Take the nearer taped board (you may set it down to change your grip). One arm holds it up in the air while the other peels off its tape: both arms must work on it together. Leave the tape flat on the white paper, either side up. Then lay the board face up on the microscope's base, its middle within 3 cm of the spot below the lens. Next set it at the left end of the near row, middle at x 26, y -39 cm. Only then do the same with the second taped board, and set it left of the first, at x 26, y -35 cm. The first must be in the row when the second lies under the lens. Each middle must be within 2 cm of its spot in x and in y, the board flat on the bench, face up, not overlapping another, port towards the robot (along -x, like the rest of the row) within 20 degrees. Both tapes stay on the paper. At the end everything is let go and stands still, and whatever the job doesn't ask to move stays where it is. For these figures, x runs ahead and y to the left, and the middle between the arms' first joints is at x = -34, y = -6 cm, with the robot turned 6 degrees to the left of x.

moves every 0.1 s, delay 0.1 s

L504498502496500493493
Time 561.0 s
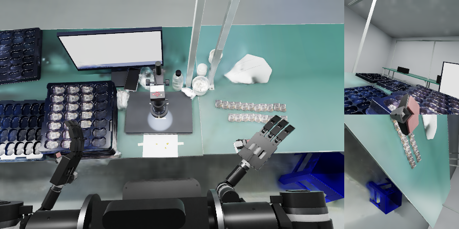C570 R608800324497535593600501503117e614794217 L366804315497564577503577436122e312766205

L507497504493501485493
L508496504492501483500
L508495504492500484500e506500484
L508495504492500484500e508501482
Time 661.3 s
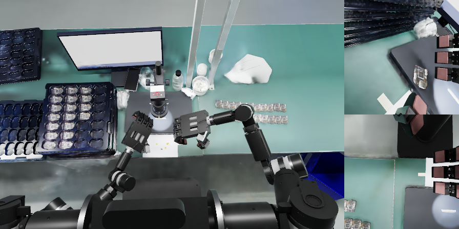C570 R533814326473554421453564560071e616782284 L462852348568569525532504405072e397795229

R500501500 L497492489
L497492489
L497491489
L497492491
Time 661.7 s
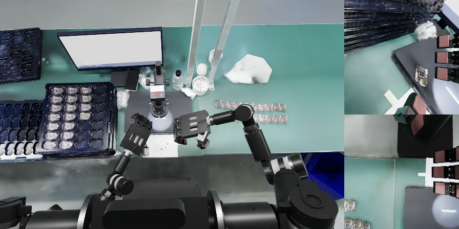C570 R533814326473554421453564560071e616782284 L461848344568569525532504405072e396795222

L497491493
L497488495
L496487496
L496487496
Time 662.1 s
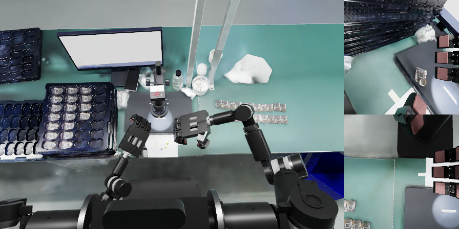C570 R533814326473554421453564560071e616782284 L460843341567569525532504405072e397794217

L497488497
L497488497
L497487496
L497487496
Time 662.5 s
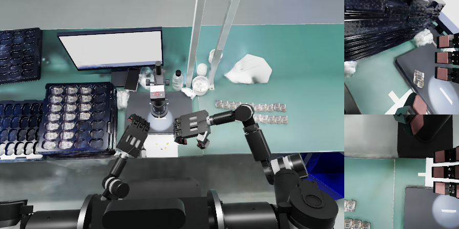C570 R533814326473554421453564560071e616782284 L458838339567569525532504405072e398793213

L497487496
L497488496
R501501499 L496488498
R501502499500501501500 L495487499
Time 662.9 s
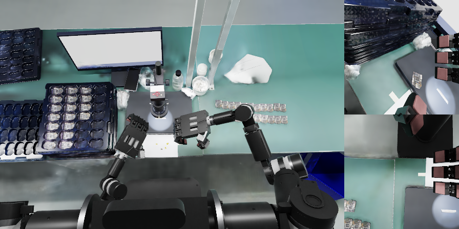C570 R533814326473554421453564560071e616782284 L457833338567569525532503405072e399792209

R500502499 L495487499
R500502498500502501500 L495487500
R500502498 L495486500
R501503498500502501500 L496486499
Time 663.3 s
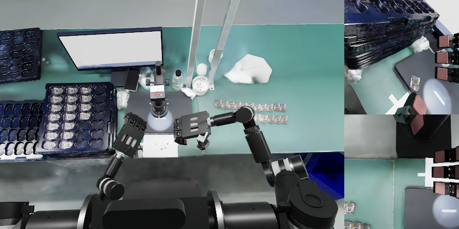C570 R533815325471554421453564561071e616783282 L455827338568569525532503405072e401791206

R501502498 L496487499
R501502498500501500500 L496489500
R500502499500502501507 L495488500
R500502498500502501507 L495487500e510495494
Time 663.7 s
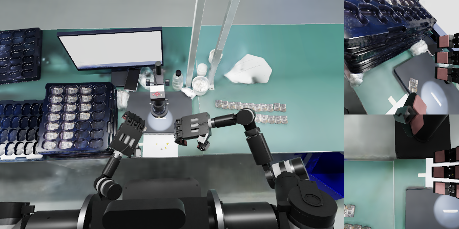C570 R533816324468554422454563562074e617784280 L453822337567569525532503405072e403789204

R501502498 L495487499e510495494
R501502498500502501500 L497486498
R500502498 L495487500
R500503498500502501500 L495487500
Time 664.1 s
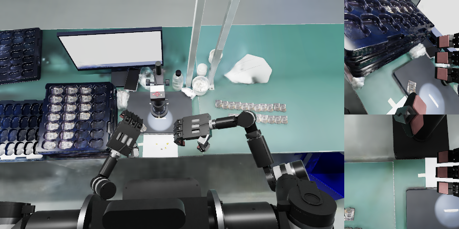C570 R534817323465553423455563564078e618785277 L451816337567569525532503405072e406788202

R500503499 L495486500
R501502498500501501500 L496488500
R501503497500503501500 L492491500498499496500
R501505496500504501500 L488494501495498493500
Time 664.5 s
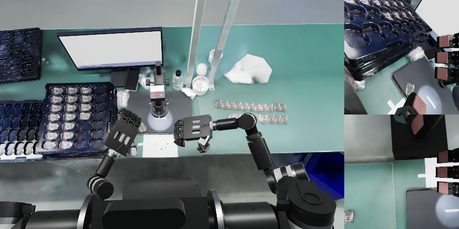C570 R534818323462553424456562565078e619786274 L449811337568569525532502405072e409786201

R501506496500504502500 L487494503495498492500
R501504497500503502500 L491495502497499494500e490505504
R501504496500503501506 L490495502497499494505e488506505
R501505496500504501506 L487494503497499493505
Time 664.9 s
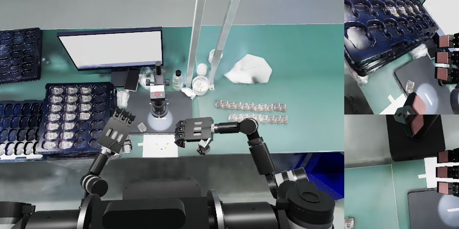C570 R534820321457552426458561567081e621788269 L445809337576562522533492406074e408787202

R501505496500504502500 L486494503496499492500
R501504497500502502500 L490496502497499495500
R500504496500503501500 L490495502497499494500
R500505496501504502500 L488494502496499492500
